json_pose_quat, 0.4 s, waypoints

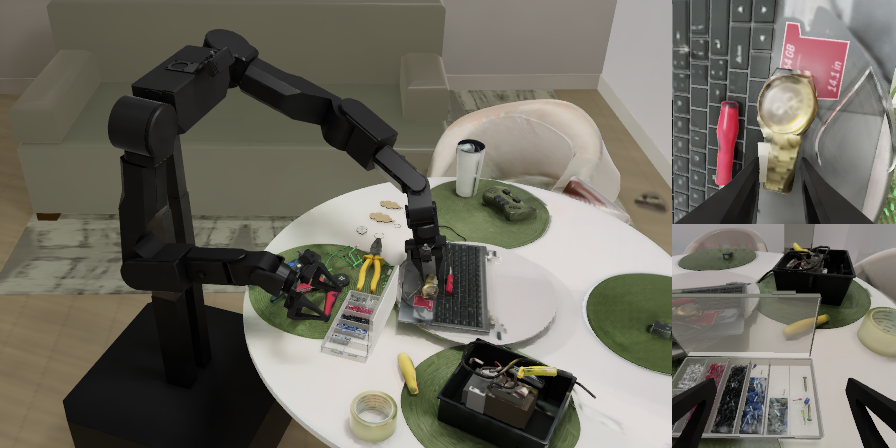R 448 -223 121, 94 2 -34, 2 -100 -1, 99. L 626 13 69, 25 -23 -94, -94 -29 -18, 31. Camera 909 -1469 1244, -28 78 -56, 94 34 0
{"right": {"position": [0.448, -0.223, 0.121], "rotation": [0.010, -0.818, -0.006, -0.575], "gripper": 0.099}, "left": {"position": [0.626, 0.013, 0.069], "rotation": [0.015, 0.783, -0.597, 0.173], "gripper": 0.031}}

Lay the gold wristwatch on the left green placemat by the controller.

{"left": {"position": [0.636, 0.076, 0.103], "rotation": [0.000, 0.803, -0.566, 0.189], "gripper": 0.000}}
